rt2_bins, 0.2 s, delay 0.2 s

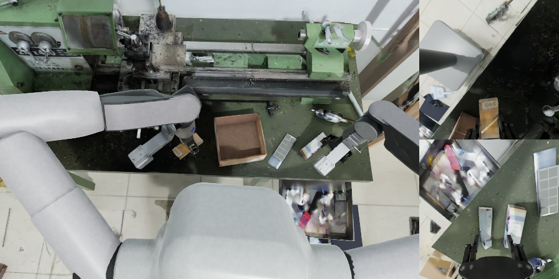R 333 -350 51, 0 0 -100, 75 67 0, 55. L 315 115 135, 0 0 -100, 76 64 0, 37. Camera 61 39 971, 31 1 -95, 4 -100 0

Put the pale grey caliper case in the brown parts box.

0 126 127 128 128 128 128 57 128 128 128 128 128 128 164
